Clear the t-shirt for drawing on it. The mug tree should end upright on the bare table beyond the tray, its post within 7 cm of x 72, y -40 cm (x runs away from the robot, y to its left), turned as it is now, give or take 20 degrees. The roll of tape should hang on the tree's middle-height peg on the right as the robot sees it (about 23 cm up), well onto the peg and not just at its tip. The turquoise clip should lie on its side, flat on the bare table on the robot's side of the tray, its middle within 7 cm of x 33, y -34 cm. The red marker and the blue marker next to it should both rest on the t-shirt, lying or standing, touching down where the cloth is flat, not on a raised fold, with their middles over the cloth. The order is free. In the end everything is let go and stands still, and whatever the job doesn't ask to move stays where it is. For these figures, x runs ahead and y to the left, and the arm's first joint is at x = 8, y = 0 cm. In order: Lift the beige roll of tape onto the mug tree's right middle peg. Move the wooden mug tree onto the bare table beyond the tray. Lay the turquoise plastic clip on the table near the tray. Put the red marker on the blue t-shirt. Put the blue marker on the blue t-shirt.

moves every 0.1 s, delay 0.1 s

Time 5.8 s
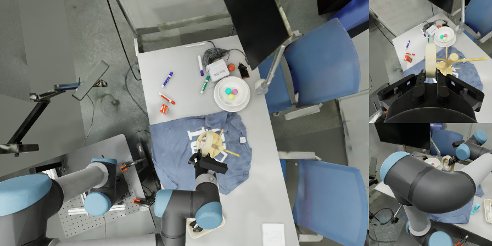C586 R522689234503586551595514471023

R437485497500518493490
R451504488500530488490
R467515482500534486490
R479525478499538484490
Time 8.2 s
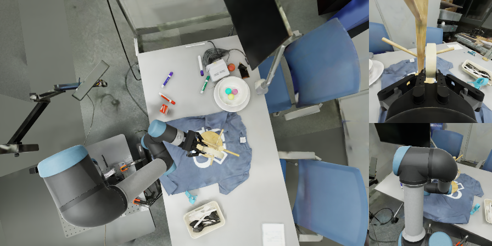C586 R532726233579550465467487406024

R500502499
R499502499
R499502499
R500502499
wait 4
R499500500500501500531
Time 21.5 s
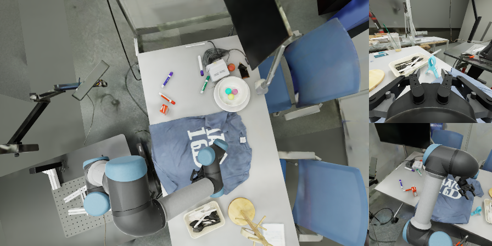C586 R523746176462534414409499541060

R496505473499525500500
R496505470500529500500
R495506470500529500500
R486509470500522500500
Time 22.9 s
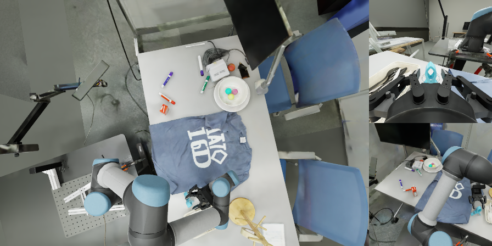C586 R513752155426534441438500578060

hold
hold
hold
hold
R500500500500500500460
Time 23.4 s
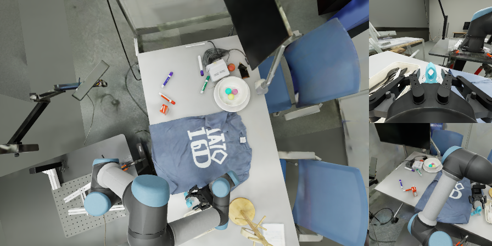C586 R513752155426534441437500578060

R500500500500500500460
R500500500500500500460
R500500500500500500460
R500500500500500500469
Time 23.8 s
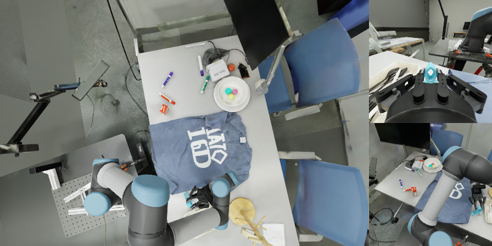C586 R513752155426534441437500578031

R500500500500500500469
R500499500500500500469
hold
R500492500
R500485500
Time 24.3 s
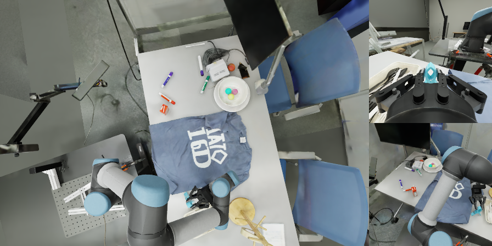C586 R513751155426534441437500578031

R501480500
R501481500
R501489500
R501495500
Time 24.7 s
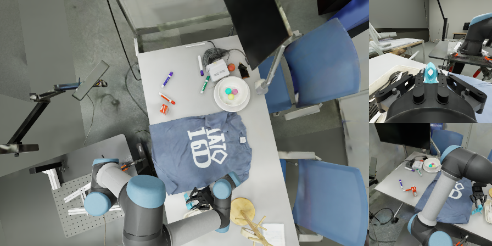C586 R513745155426534441437500578031

hold
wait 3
R498498498505499497490
R495496497509497494490
R490493494518493489490
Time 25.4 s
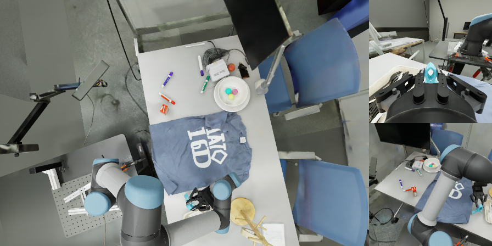C586 R513744154428537442437499577031

R487491493522491486490
R483489490528489483490
R481489490529488482490
R472493481531487482490
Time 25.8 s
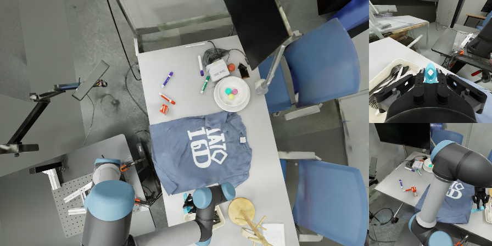C586 R508741151443564448427490568031

R465497473531488482490
R456502461530488482490
R452505456530488482490
R448507453529488482490
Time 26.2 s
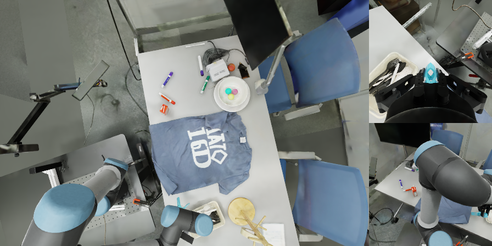C586 R496740140467590471415485550031

R449506453529489482490
R458513452529489482490
R466518450529488482490
R495535454526489484490
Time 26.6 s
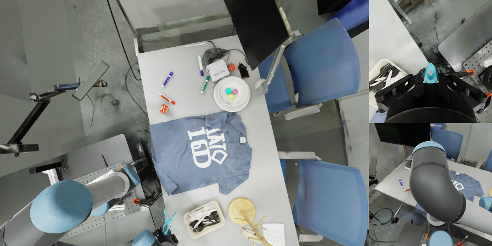C586 R479743122490599503406490532031

R518546460522491486490
R537553469517494490490
R537549475513495492490
R526540486507497496490
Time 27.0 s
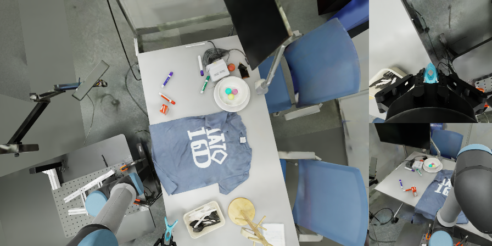C586 R485758108504596529402498520031

R515534493504498498490
R505524499
R503519501
R501510502
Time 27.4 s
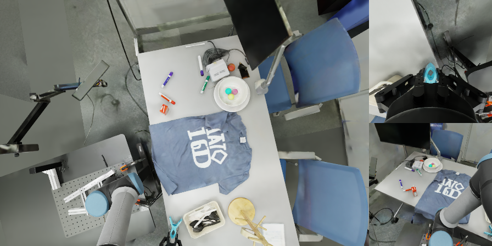C586 R490769104506594533402500518031

R501506503
R501503503
R501503503
R501503503
R501502503
R500502502
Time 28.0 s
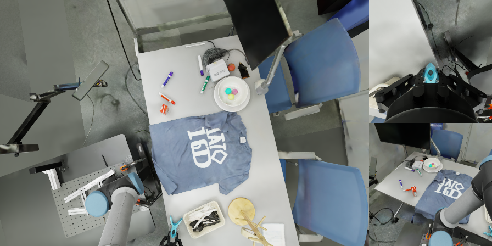C586 R490770104506594533402500518031

hold
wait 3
R500500500500500500515
R500499500500500500515
R500499500500500500515
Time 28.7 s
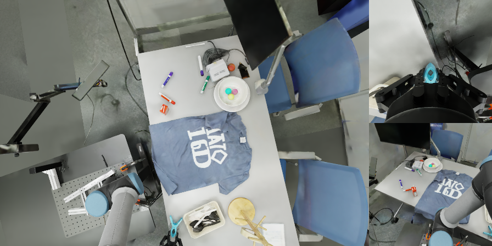C586 R490771105506594534402500518034

R500499500500500500509
R499487496
R499475492
R497459504498497499500
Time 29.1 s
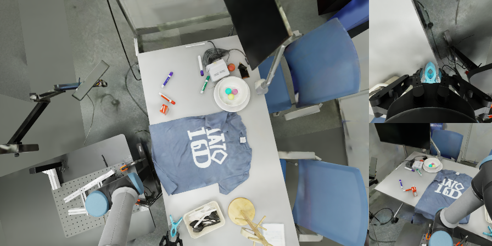C586 R490769105506594534402499518046

R495453519497494499500
R494461547495490498500
R494475563494488498500
R494487576493487497500
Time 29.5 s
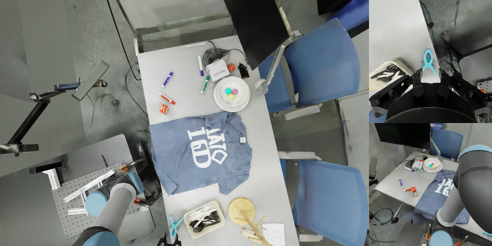C586 R488755114505595532401502510046

R494487576493487498500
R495487576493487498500
R495487576493487498500
R495488576494487497500
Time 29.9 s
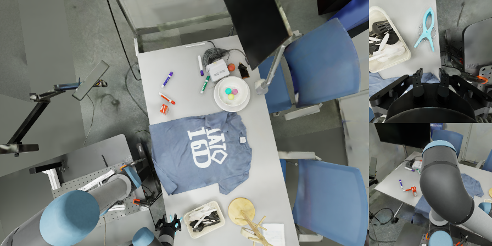C586 R486751142503597525400505494046

R494488576494487497500
R494488576494487498500
R494488576493487498500
R494489576493487498500
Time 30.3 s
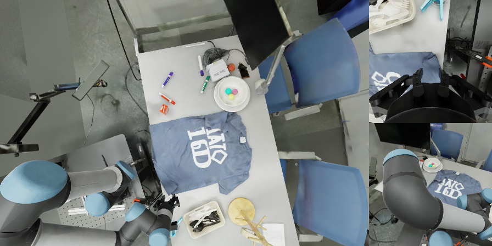C586 R484747170503598519403507477046

R494489577493488497500
R494490577494488497500
R495490577494488498500
R495490576494488498500
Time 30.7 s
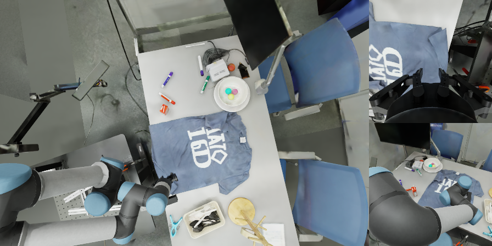C586 R481743198504599512408508462046

R496490576494488498500
R495491576494488497500
R496491577494488497500
R496492577494488497500
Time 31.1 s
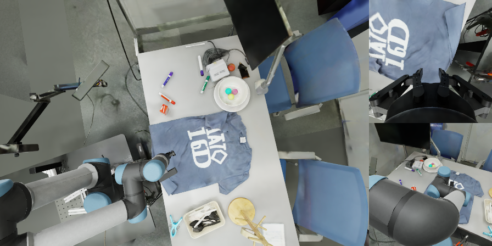C586 R479740226504600506415507447046

R496492577494488497500
R496492577494489497500
R495492578494489497500
R496493578495489497500
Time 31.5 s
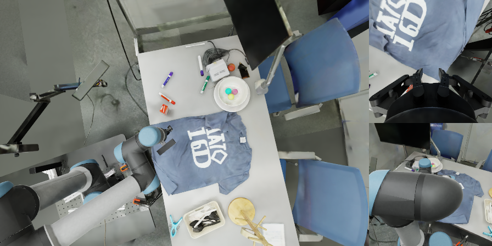C586 R476738254507600499424505435046

R496494578495488497500
R496494577495489497500
R495493578494489498500
R494498577495489498500
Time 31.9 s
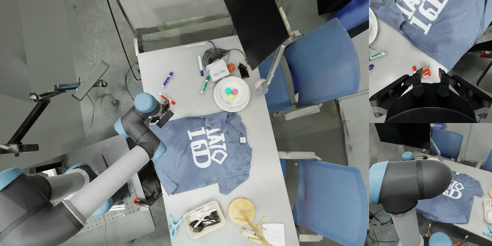C586 R474736282511599495434503425046

R494505577495489498500
R493524562496492498500
R492538549497495498500
R493541528
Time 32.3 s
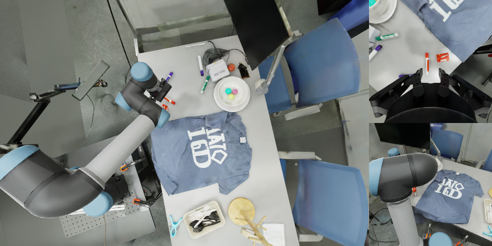C586 R471738306513599491443500418046

R496532518
R499516507
R500506504
R502499501
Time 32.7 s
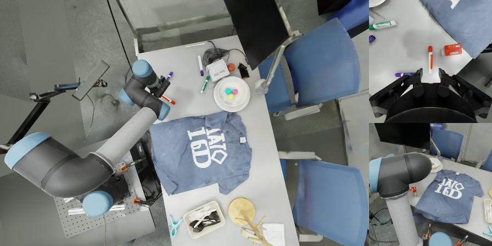C586 R468751313514599490445499417046

R502499501
hold
hold
hold
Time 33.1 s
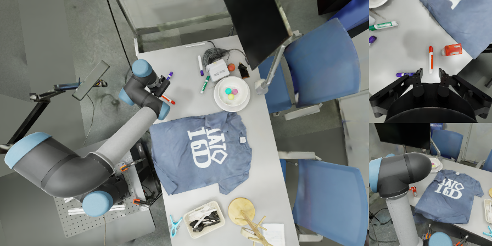C586 R469751313514598490445500417046

hold
R502510499
R503519497
R505531495
R506536494500499500500
R506538494
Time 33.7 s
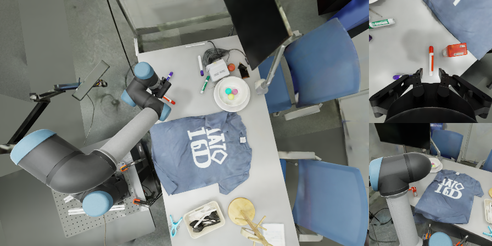C586 R470756313515598490445500417046

R505537493
R504529494
R503524495
R501513497
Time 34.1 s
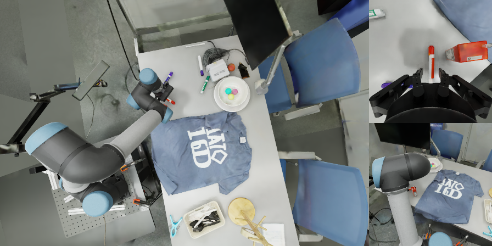C586 R472769312515598491445500416046

R500507497
R500501497
R500501497
hold
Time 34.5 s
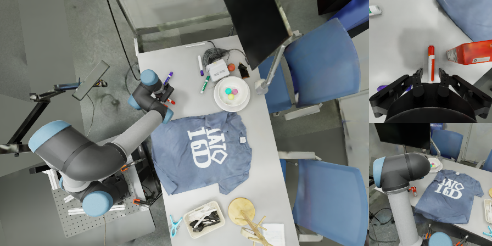C586 R472771311515598491445500416046

hold
hold
hold
R500499500500499500460
R500499500500499500460
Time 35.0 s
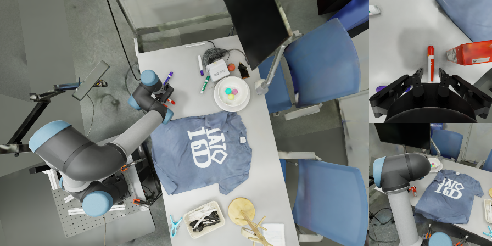C586 R472772311515598490446500416045

R500499501500499500460
R500499501500500500471
R500499501500500500484
R500499501500500500484
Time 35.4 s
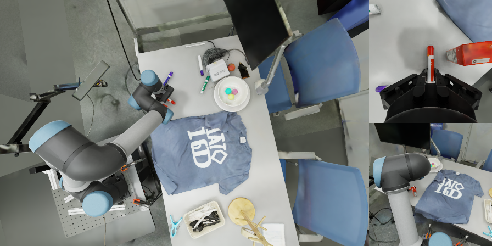C586 R472772311514598490446500416017

R500498501500500500484
hold
R499491502
R498483503
R497478503
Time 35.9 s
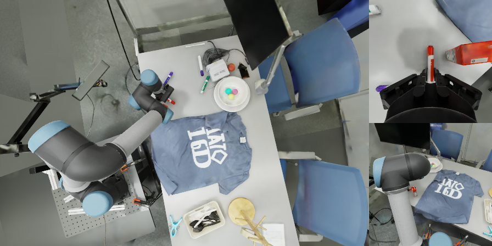C586 R472770311514598490446499416017

R497479502
R498488502
R499494501
hold
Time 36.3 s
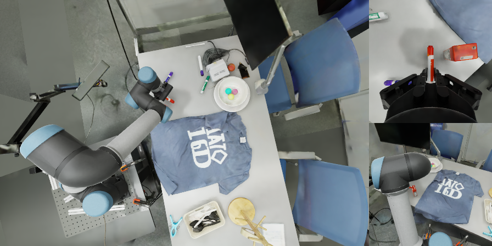C586 R471764311514598490446499416017

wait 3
R501489506
R501479511
R505459517500499500490
R508448519500498500490
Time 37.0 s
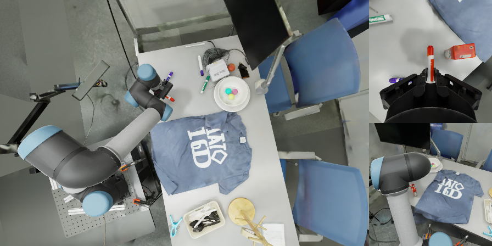C586 R471761313514598490446499416017

R525454495501492500490
R537471469501486500490
R547491444501482500490
R546500441500483500490
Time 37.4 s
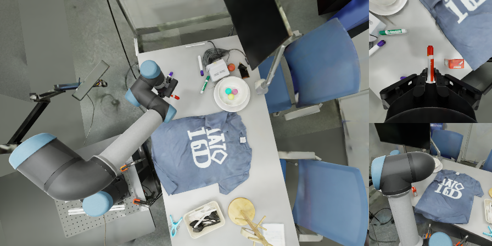C586 R481746310515598492456500410017

R545506438500483500490
R544506439500483500490
R544506439500482500490
R544506438500483501490
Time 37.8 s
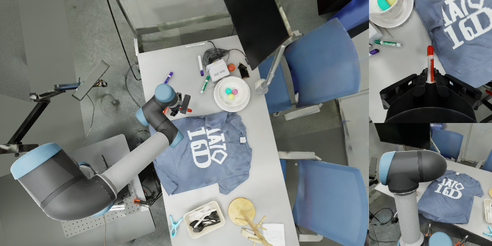C586 R498747288517598496476500403017

R544506438500483501490
R544506438501483501490
R543507439501482500490
R543507439500482500490
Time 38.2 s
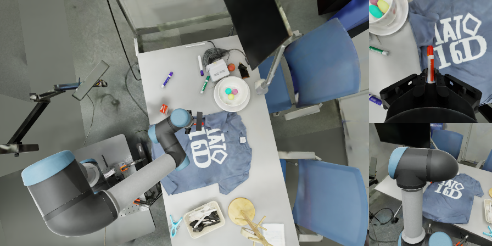C586 R514749266517598499498500400017

R543510439500484500490
R544512439500485501490
R541526445501490501490
R538538450500493501490
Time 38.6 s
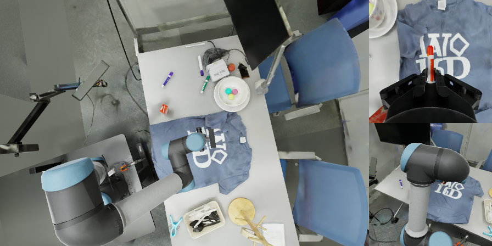C586 R531752244518598503517500402017

R529544464
R521542472
R510533487
R505526494
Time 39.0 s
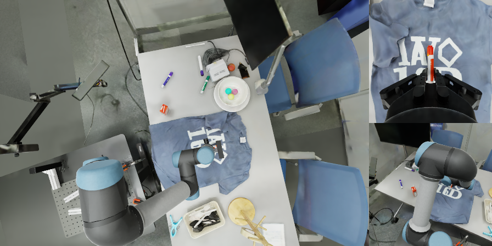C586 R541765231517598503521499402017

R500514500
R499508500
R499503501
R499503501
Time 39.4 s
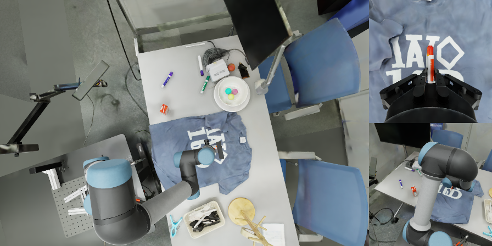C586 R542770231517598503521499402017

R499503501
R499503500
R499502500
hold
hold
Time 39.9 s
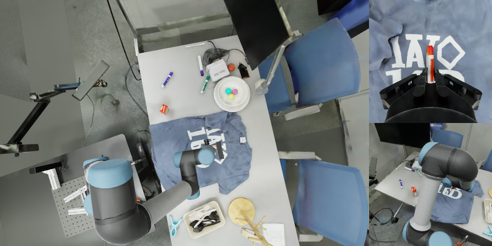C586 R542770231517598503521500402017

hold
R499500500500500500530
R500500500500500500530
R500499500500500500530
R500499500500500500519
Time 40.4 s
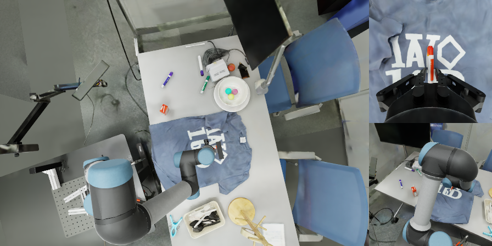C586 R542770231517599503521500402033

R498486500500500500507
R496473500
R485457513500497500500
R477452526500493501500
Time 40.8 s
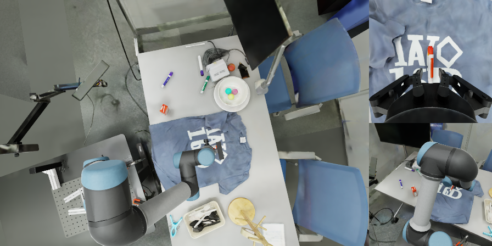C586 R541765231516599503522500402046

R466461548499488502500
R463474560498485503500
R460484570498483503500
R461484569498482502500
